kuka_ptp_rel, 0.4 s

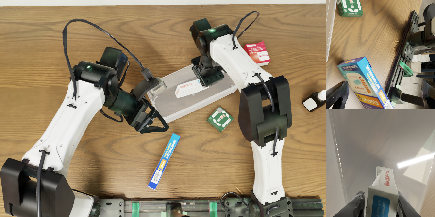R joints 19 132 109 -69 0 82, 412 -108 50, -5 -1 -100, -90 -43 5, 28. L joints -18 91 75 -73 52 31, 227 45 211, -22 -75 -62, -65 -37 67, 70. Camera 25 34 900, 32 0 -95, -1 -100 0

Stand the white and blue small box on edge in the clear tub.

R: PTP_REL {A1 -0.13, A2 0.24, A3 -1.68, A4 2.50, A5 -0.17, A6 -0.12}
R: GRIP(25.7)
L: GRIP(70.2)
